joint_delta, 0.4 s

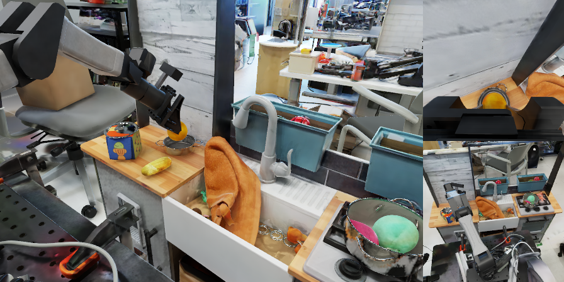R joints 20 170 139 -18 31 30, 627 159 238, 70 -29 -65, -38 -93 0, 48. Camera 117 -406 599, 68 56 -47, 64 -77 0

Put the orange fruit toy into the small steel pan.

R496525503532499496456
